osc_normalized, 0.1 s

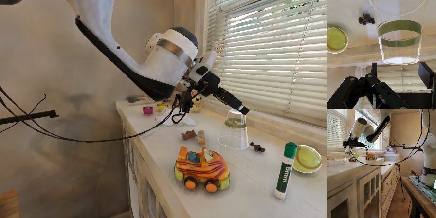R 709 -272 120, 56 -59 -58, 71 70 -2, 66. Camera 194 -461 263, 66 70 -28, 73 -69 -1

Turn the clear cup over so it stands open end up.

[0.000, 0.000, -0.024, 0.000, 0.000, 0.000, -0.49]
